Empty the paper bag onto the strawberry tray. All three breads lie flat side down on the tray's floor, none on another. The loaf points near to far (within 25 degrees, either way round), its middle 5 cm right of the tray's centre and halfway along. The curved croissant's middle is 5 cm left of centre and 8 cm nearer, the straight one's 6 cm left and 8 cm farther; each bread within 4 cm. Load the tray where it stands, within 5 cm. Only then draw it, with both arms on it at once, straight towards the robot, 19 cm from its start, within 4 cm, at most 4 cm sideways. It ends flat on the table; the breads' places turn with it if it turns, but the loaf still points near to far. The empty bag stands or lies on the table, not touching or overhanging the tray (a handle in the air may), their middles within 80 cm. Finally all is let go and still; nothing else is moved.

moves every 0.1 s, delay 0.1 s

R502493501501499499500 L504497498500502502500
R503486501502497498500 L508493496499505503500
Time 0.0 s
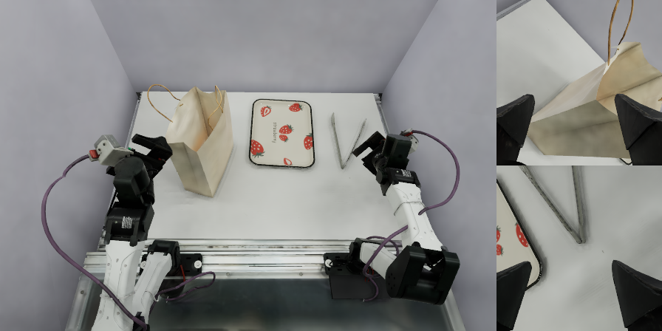C560 R606701376523562575574539445087 L434661359473522594569437535086

R506471503505494496500 L514488493498509507500
R510456505508492493500 L518480490498512510500
R511448507511491492500 L518477490499513510500
R510440508513490491500 L517481494498513511460
R509441506512488491500 L515488498497513512460
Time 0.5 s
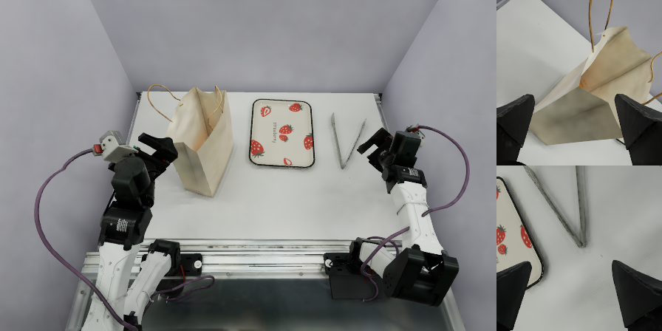C560 R609694377522559578578538450087 L439657357483522596577442527081

R509441506511488490500 L517491501496515513464
R509440506511487490500 L519491503496517514492
R508440505511487489500 L519489504497518514495
R508442505511486490500 L519488504498518513500
R508443505510486490500 L519488504499518513500
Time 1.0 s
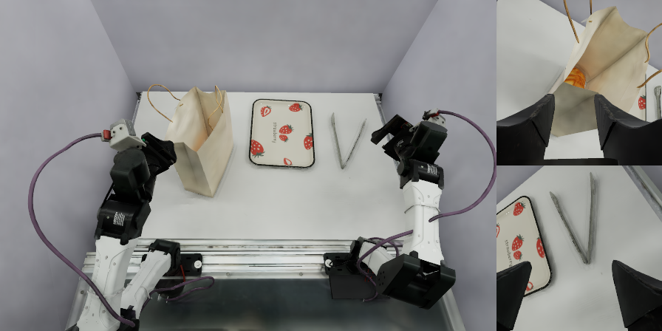C560 R613675378518547587585536463087 L445655358495526596587454517041

R507445505510486490500 L519489504499518513500
R506446505510486490500 L519488504499518513500
R505445505510486489500 L519487505499518513500
R505443505510486489500 L519487505500519513500
R505444504510486489500 L518488504500519513500
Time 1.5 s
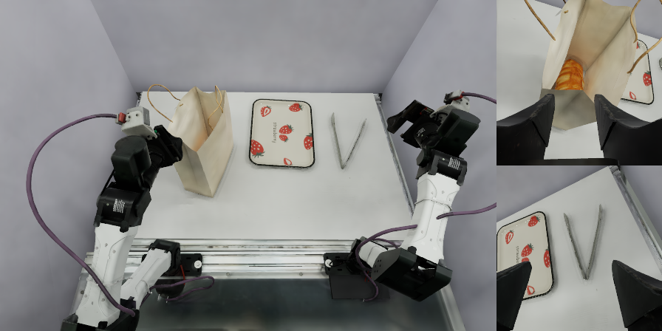C560 R618657380511536593592531477087 L451653361509531595594467502041

R505444503511486489500 L519489504500519513500
R505445502511485489500 L521489504500519512500
R504446503511485490500 L521489504500518512500
R503445503510485490500 L526494506499519513500
R502447502510486490500 L529497507500520513500
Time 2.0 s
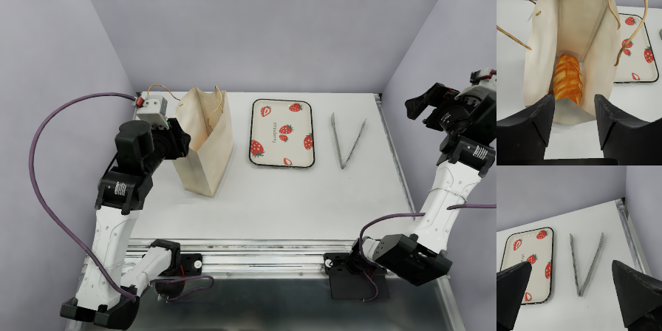C560 R622639383503524597597524491087 L457652364523537590596479484041

R501452501509487490500 L528499508500519512500
R499463499507489492500 L525501508501516511500
R497474498505491494500 L522498506502514509500
R497482497504493495500 L521497505502512507500
R498486497503495496500 L516492504504510505500
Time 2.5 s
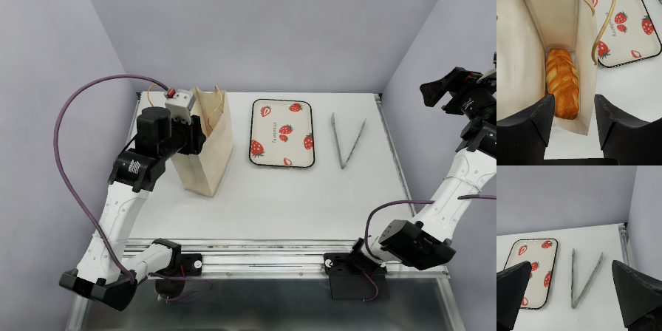C560 R624625384493516598598517504087 L467657369534547581594490466041

R499486497503496496500 L514490504504509504500
R499485498503497496500 L511490503504508503500
R499487498503498496500 L511489503504507503500
R499489498503498496500 L511490502504507503500
R499491497503498496500 L512490502504507502500
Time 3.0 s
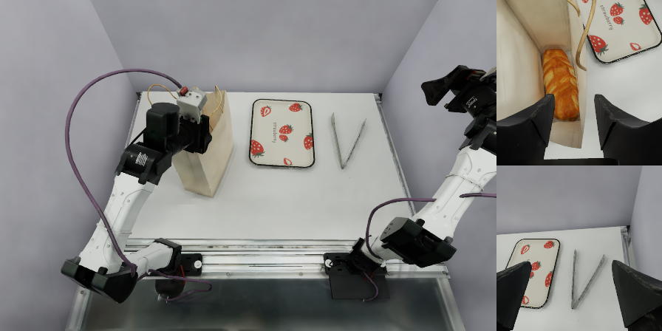C560 R624623384491515598598517507087 L472659370538550578591495458041

R499491497503498496500 L511491502503507502500
R500491498502499496500 L508490502504505501500
R500491498502499496500 L506488500504504501500
R500491498502499497500 L504487499504503500500
R500494498502499498500 L503487499504503500500
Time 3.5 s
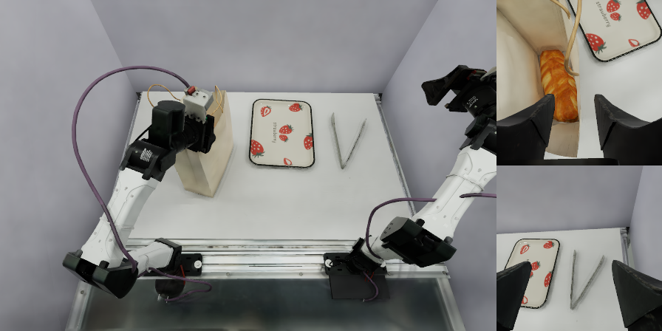C560 R624622384490514598599515508087 L473660371540551576589497455041

R500498499 L502487499504502499500
L502488499504502499500
L502489499503502499500
L502492499503502499500
L502494499
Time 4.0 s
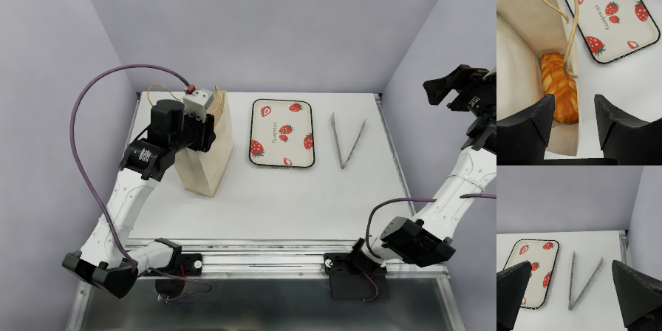C560 R624621383490513599599514509087 L474658371541549577589498454041

L501498499
hold
hold
hold
hold
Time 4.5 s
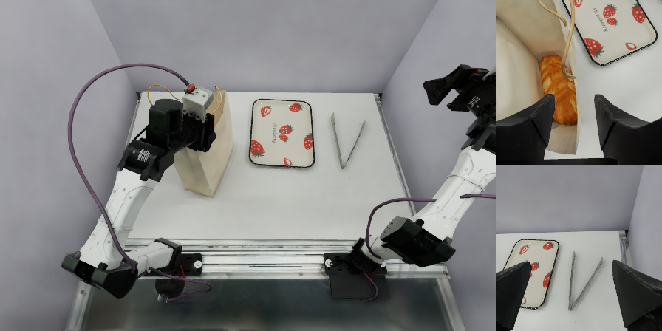C560 R624621383490513599599514509087 L474657371542548577588498453041

hold
L501501502
L501502502
L501502502
L500503501
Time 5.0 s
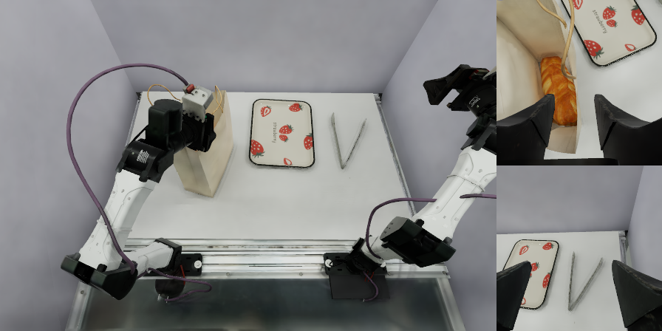C560 R624621383490513599599513509087 L474656371542547577588498453041

L500503501
L500503501
L500503501
L501508504
L502512507
L504521512
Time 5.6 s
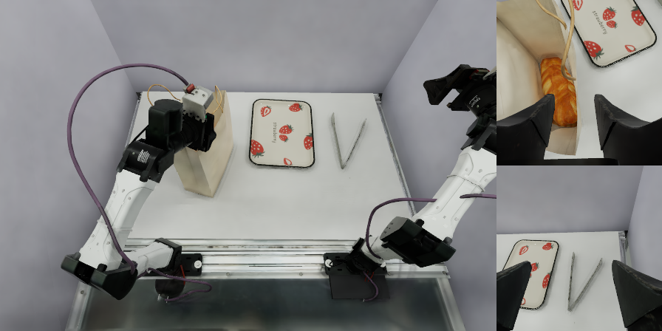C560 R624621383490513599599513509087 L474657371542547577588498453041

L506526516
L506527517
L506525516
L505515513
L504508510503500499500
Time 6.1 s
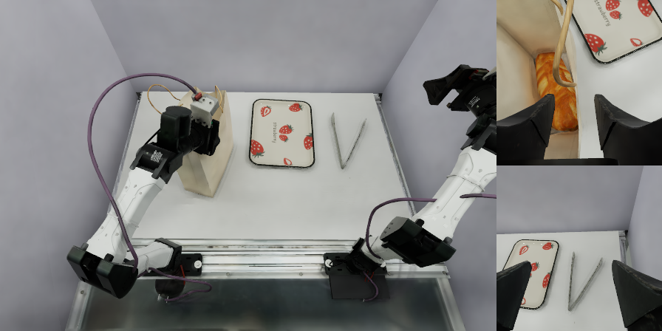C560 R624621383490513599599513509087 L476668375542550576588498453041

L502505506
L501506502
L500507500
L499508499
L499508499498500501460
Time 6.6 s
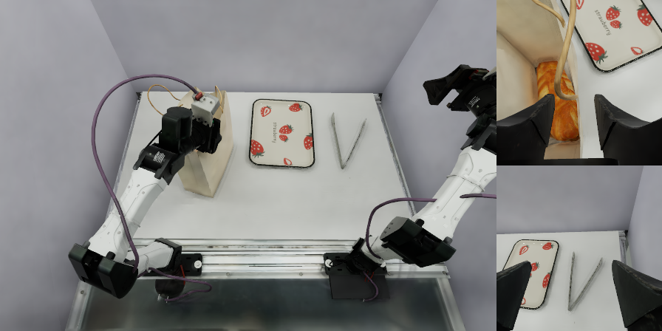C560 R624621383490513599599513509087 L477668377543546578588498453041

L499508499497500501460
L499508499497499501473
L498506499498499502500
L498506499498499502500
L498506499498499502500
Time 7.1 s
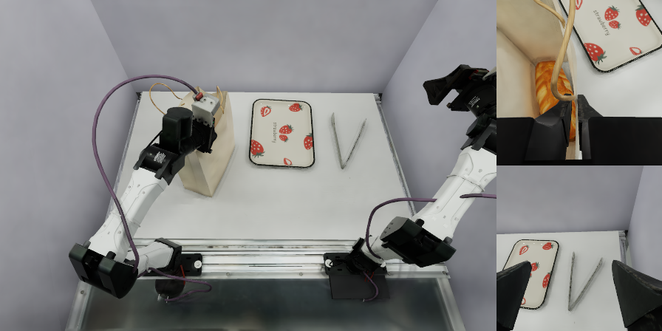C560 R624621383490513599599513509087 L478668377543546578588498452004

L498506499
L499506498
L499500499
L499495499
L499480499
L499465498
L501446497498500499498
L502429495501500497498
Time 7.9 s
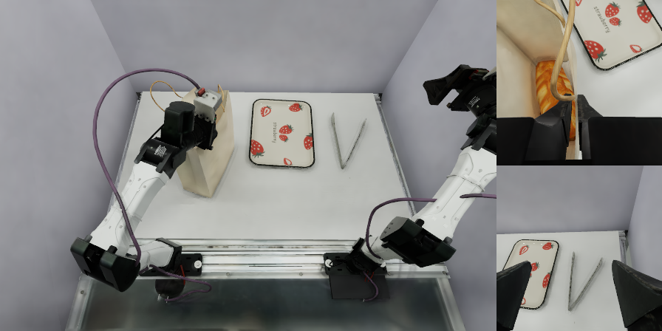C560 R624621383490513599599513509087 L478666378542551575588498452004

L507415497504500492498
L506428497507500491498
L509430497506500488498
L513439496503500484498
L520434497500501479498
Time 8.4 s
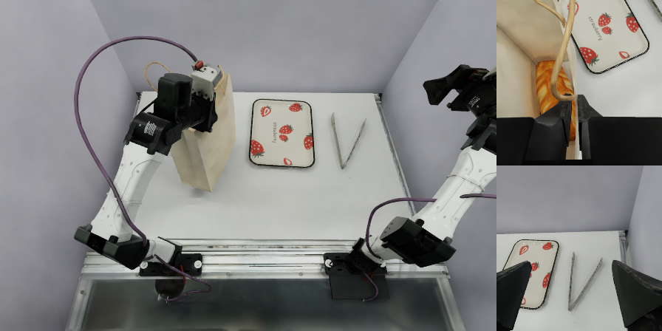C560 R624621383490513599599513509087 L480648378543552574588494453004

L526440497500502474498
L528447494498503471498
L529457492496503469498
L530460493495504468498
L530458496495503466498
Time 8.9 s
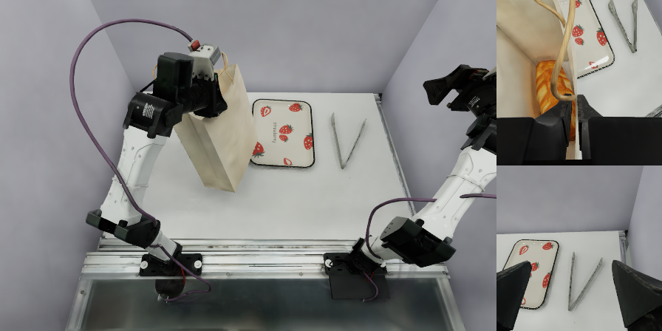C560 R624621383490513599599513509087 L488639379553550569585470457004

L531455497497503465498
L533454500497502466498
L533455502497500467498
L535459502494498469498
L537463503492496471498
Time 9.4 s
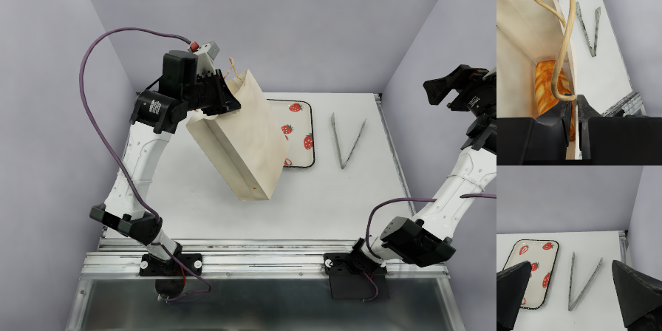C560 R624621383490513599599513509087 L497637379564546562573439469004

L539470502489495473498
L538476502487493474498
L535479504487491475498
L533480506487489475498
L533482507486488476498
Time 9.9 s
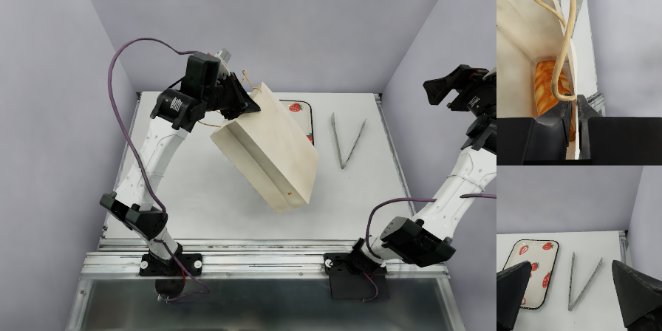C560 R624621383490513599599513509087 L510642379567549556564424489003

L534484509486488476498
L536485511486489476498
L537485512486489476498
L540483515487491477498
L543481518489493478498
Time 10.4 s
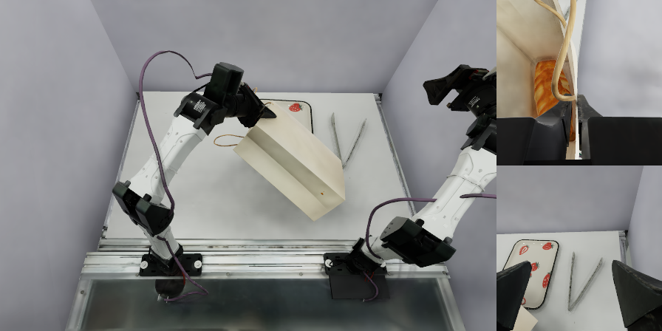C560 R624621383490513599599513509087 L521651380566555551554418518003

L535475516494495480498
L536469517497497481498
L537461517499498480498
L537455516501499480498
L540461515499500480498
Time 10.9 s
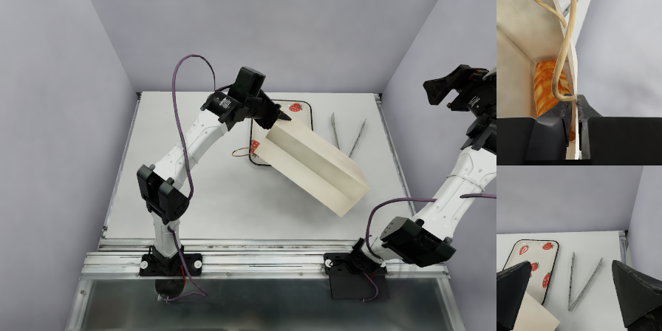C560 R624621383490513599599513509087 L534661386566560545549420536003

L541468514498502481498
L539467512497502481498
L536468509497503482498
L530466504498503483498
L525464499498503484498
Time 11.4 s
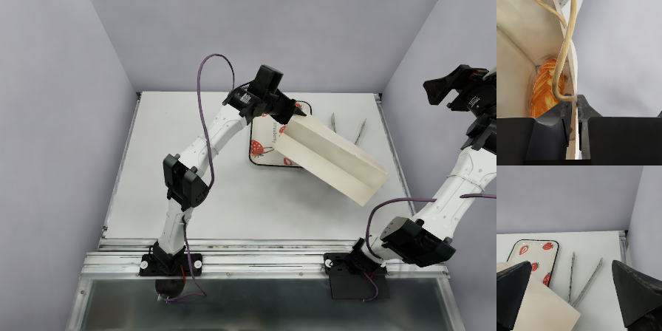C560 R624621383490513599599513509087 L547666394569560541543421543003

L521463497499503484498
L516460496500503485498
L514461495501504485498
L513460496502503485498
L512462496502503486498
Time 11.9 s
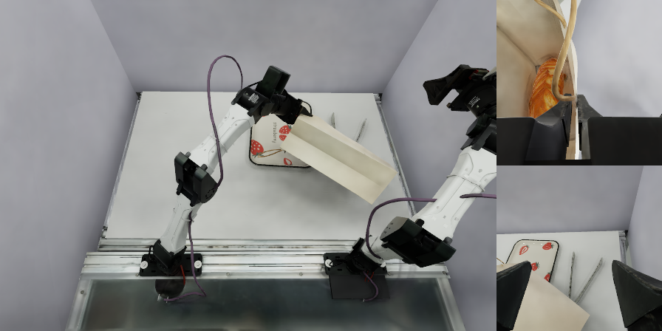C560 R624621383490513599599513509087 L552669395570560538542422546003

L513462496502503485498
L513462497502503486498
L512462496503503486498
L510461496504503485498
L508459494504503486498
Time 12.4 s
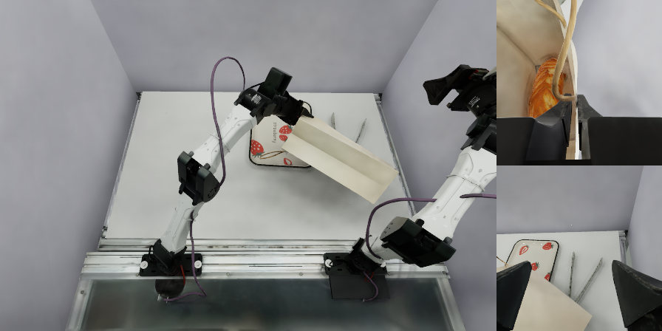C560 R624621383490513599599513509087 L553672396570561537542423549003

L508457494504503485498
L507446494506503484498
L507445494507503484498
L507445494507503484498
L507445494507503484498
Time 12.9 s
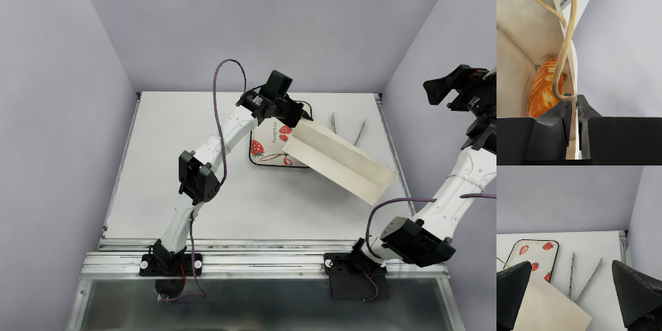C560 R624621383490513599599513509087 L554675396569563536542425550003

L506447494507503485498
L504451494507503487498
L501459496507502490498
L500470498506501493498
L500486501504500497498
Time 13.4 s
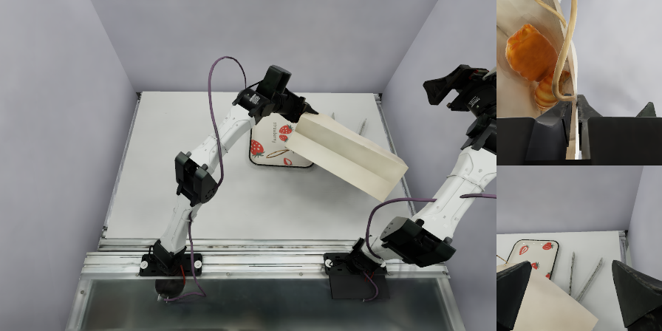C560 R624621383490513599599513509087 L556664394577552536534418546003

L500499503
L501508504
L500511504499499503498
L500511504499499503498
L500513504498499503498
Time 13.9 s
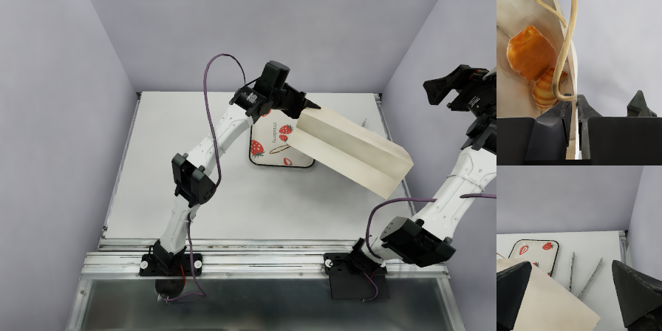C560 R624621383490513599599513509087 L556658393580547537531415543003

L500515504498499504498
L500516504498499504498
L500515504498499504498
L500515504498499503498
L500512503498499503498
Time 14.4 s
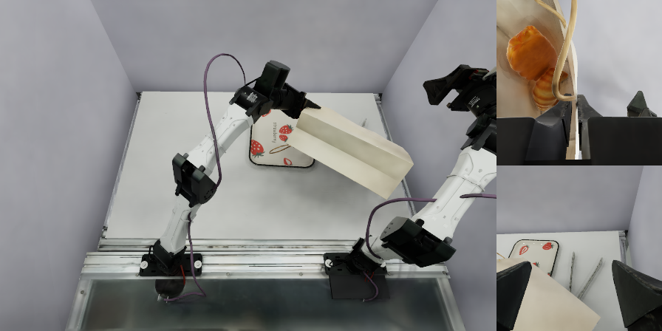C560 R624621383490513599599513509087 L556659394579548537531416544003

L500507502
L500503501
hold
L500496500
L500495499
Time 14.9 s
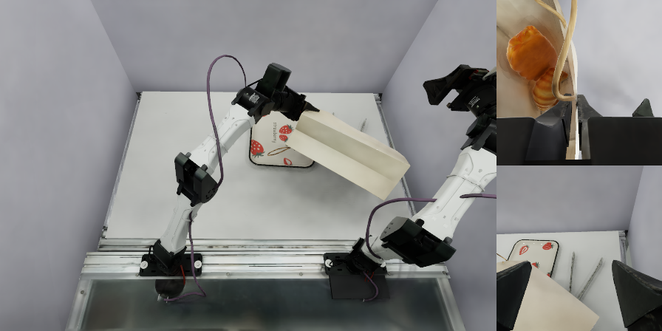C560 R624621383490513599599513509087 L556663395577552537533417545003

L500496499
L500497499
L500497500
L500500501500501499498
L500503503498501498498
L499512507495501497498
L500521511492502496498
L501532516488504495498
L500539520485504494498
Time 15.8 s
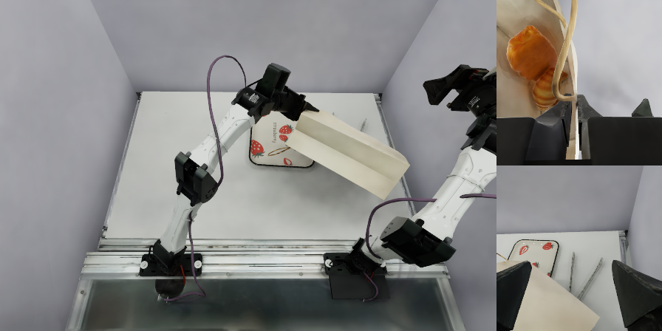C560 R624621383490513599599513509087 L556664395578551535533418547003

L500541522483504493498
L500540519483504492498
L498532515483505491498
L497525512485505489498
L495518510486505489498
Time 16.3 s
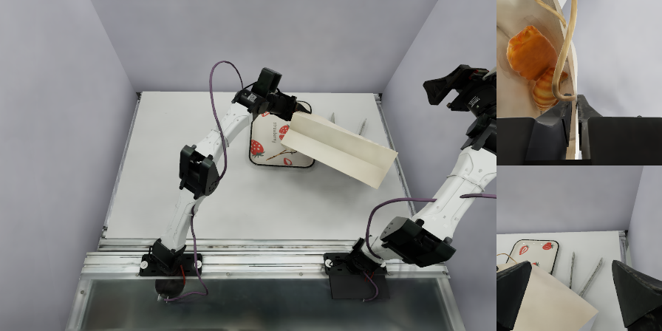C560 R624621383490513599599513509087 L554678405581552527529425559003

L494515509487505489498
L494513507488505490498
L495514505488505491498
L496514503488504492498
L497513501488504493498
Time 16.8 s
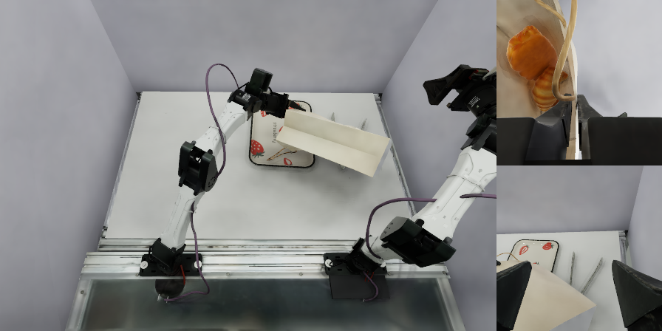C560 R624621383490513599599513509087 L551681410586547522523428565003

L497513500489504494498
L497513500489504494498
L496512501490504495498
L495512502489504495498
L495512502489504495498
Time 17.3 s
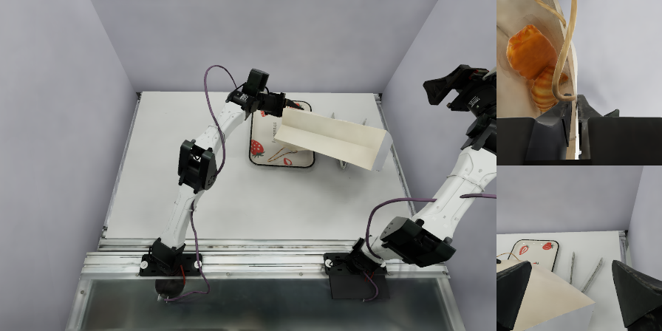C560 R624621383490513599599513509087 L550682412588544519520430569003

L495509502490504494498
L495504501491504494498
L495500501492504493498
L496499500492504493498
L496500500492504494498
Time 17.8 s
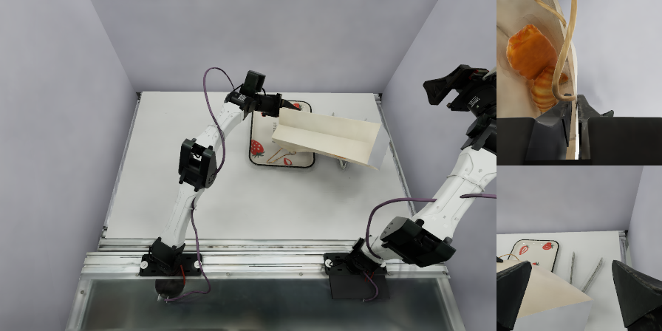C560 R624621383490513599599513509087 L548686414589542516518434573003

L494500500492505494498
L492500499492505494498
L486500499491505493498
L482500499490505492498
L476501500489506491498
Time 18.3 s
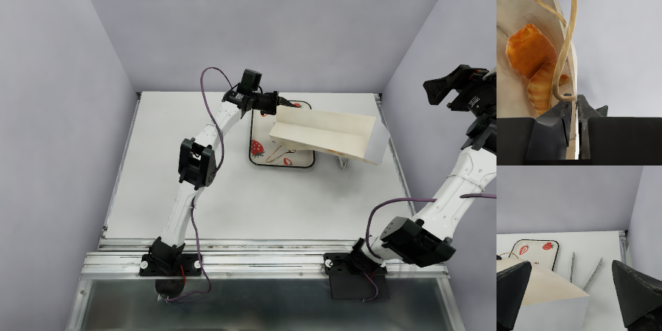C560 R624621383490513599599513509087 L546685417591538514516435575003

L472500500488506491498
L470496499489507490498
L471495498489508489498
L474497496488508489498
L478499496488509490498
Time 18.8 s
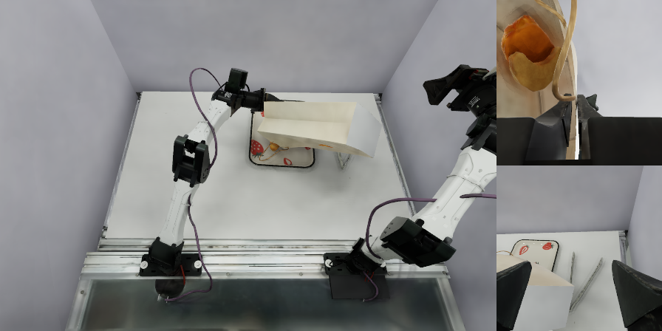C560 R624621383490513599599513509087 L536684421594531510511439579003

L482505496488509492498
L484508497488509493498
L486513500487508494498
L485515500485507494498
L488514498486506496498
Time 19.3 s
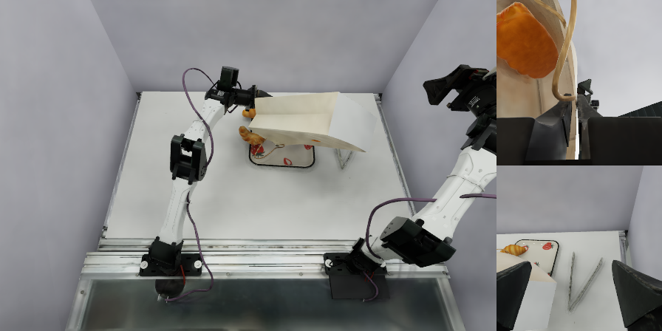C560 R624621383490513599599513509087 L530683423597523504510441580003

L488513497486506496498
L489511498488506496498
L490511498488506496498
L488513500488506497498
L487515500487505497498
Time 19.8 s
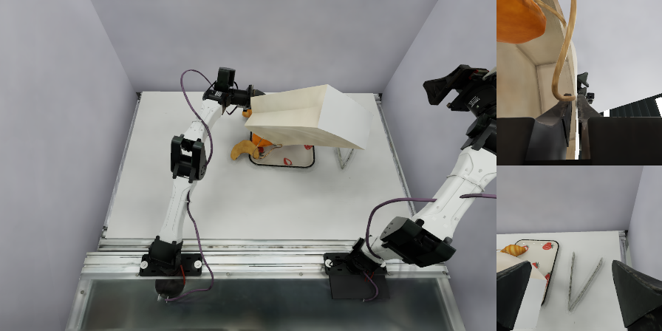C560 R624621383490513599599513509087 L528684424598518500510445583003

L489516500487504498498
L489518499486504499498
L491518499487503499498
L492519499488503500498
L493518498489503500498
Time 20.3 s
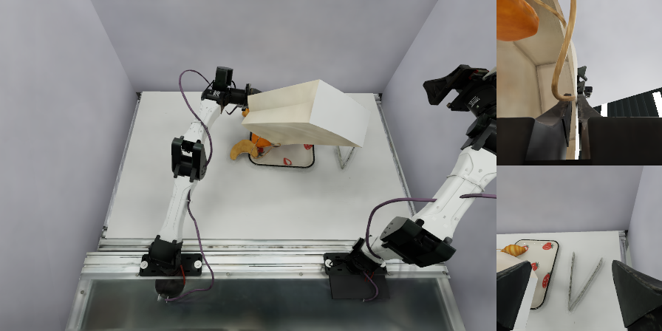C560 R624621383490513599599513509087 L526683425599515497511447584003

L493517498490502501498
L494517498490502501498
L494516498490502501498
L494516499491502501498
L496514500493501501498
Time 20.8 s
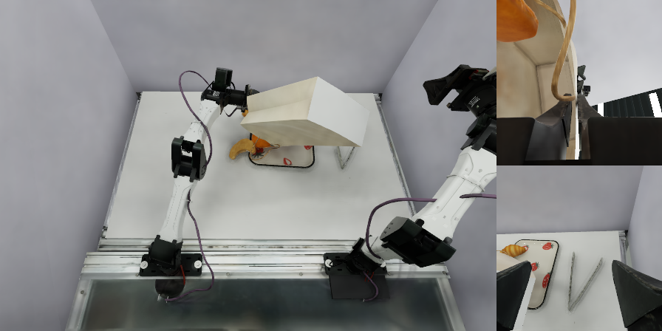C560 R624621383490513599599513509087 L525685425599515495512451586003

L498508500496501500498
hold
L500495498
L501495498
L501496498
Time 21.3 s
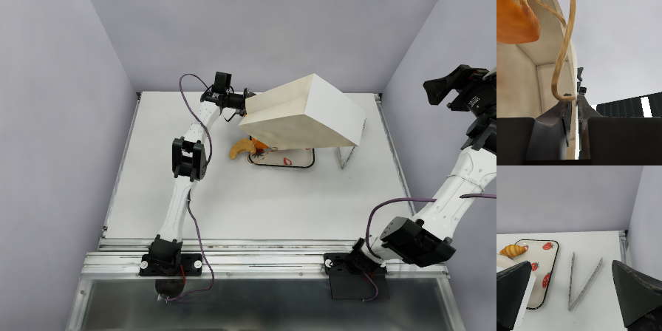C560 R624621383490513599599513509087 L524689425599515493513457589003

L501496498
L501496499
L501493499
L501490499503499500498
L501490499503499500498
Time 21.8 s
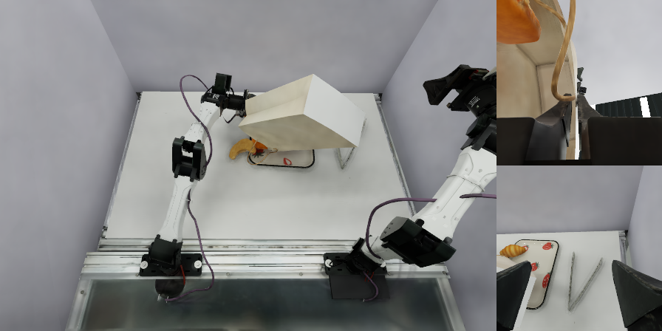C560 R624621383490513599599513509087 L524690425599515492513458590003

L500491499
L501489499
L501490499
L501493500
hold
